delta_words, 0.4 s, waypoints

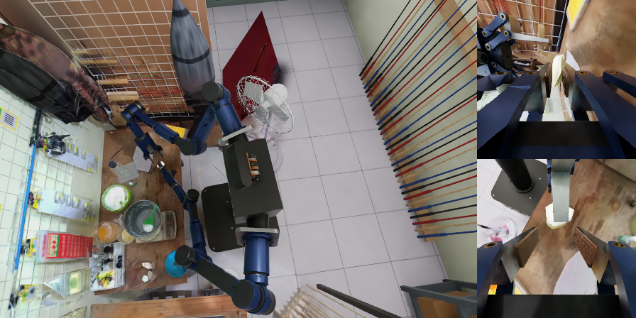R -478 1387 507, 23 91 -35, -81 -2 -59, 52. L -460 1400 473, -60 24 76, 20 97 -14, 13. Camera 1516, 0 94 34, 100 0 0

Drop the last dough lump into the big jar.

R right 11 down 8 away 83 tipaway 11 cw 13 tipleft 1 open 16 L right 12 up 48 near 65 tipaway 6 ccw 13 close 1
